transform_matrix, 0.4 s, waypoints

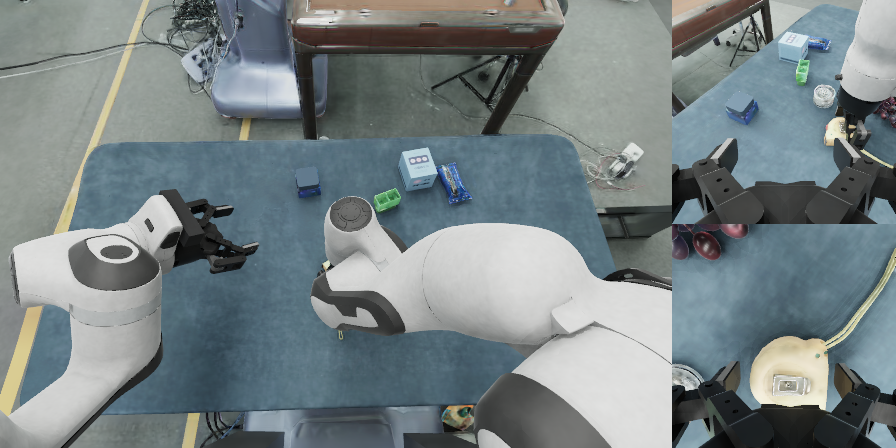R 450 7 25, 1 0 -100, -60 80 0, 85. L 465 207 250, 48 -60 -64, -79 -61 -3, 85. Camera 193 28 871, 41 0 -91, 1 -100 0
right matrix: -0.800 -0.600 0.005 0.450 -0.600 0.800 0.004 0.007 -0.007 0.001 -1.000 0.025; gripper: 0.085
left matrix: 0.371 -0.794 0.481 0.465 -0.522 -0.607 -0.599 0.207 0.768 -0.029 -0.640 0.250; gripper: 0.085

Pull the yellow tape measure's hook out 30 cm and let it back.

right matrix: -0.798 -0.602 -0.001 0.448 -0.602 0.798 0.009 0.007 -0.004 0.008 -1.000 0.100
left matrix: 0.367 -0.797 0.480 0.464 -0.524 -0.603 -0.601 0.207 0.768 -0.031 -0.639 0.250
